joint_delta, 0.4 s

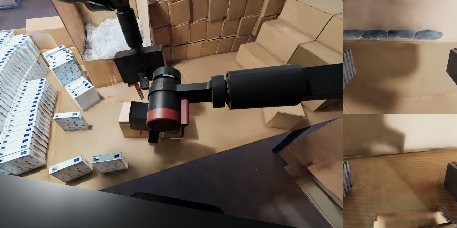R joints 14 120 -12 -67 -83 -66 90, 381 113 66, 18 21 -96, -15 97 18, 70. L joints -49 96 77 -74 -9 -68 -19, 497 138 127, -9 -20 -97, -16 97 -19, 69. Torso joints 430. Base. Head 10 52. Camera 105 9 539, 61 9 -79, 16 -99 1

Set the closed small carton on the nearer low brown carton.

R490497514496481485504499 L520502505505501521506501 B500500500 E500500
